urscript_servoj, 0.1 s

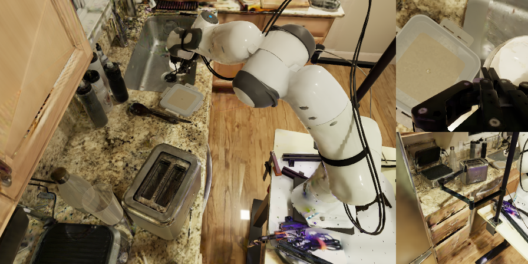R joints -11 44 -33 -92 58 144 83, 619 -471 133, 41 -11 -91, 30 -92 25, 5. Camera 328 399 934, 13 -56 -82, -97 -23 0
servoj([-0.1912, 0.7711, -0.5781, -1.6019, 1.0055, 2.5219, 1.4533])
rq_move(239)

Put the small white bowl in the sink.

servoj([-0.2901, 1.0803, -0.6486, -1.1805, 0.9658, 2.4871, 1.8375])
rq_move(255)
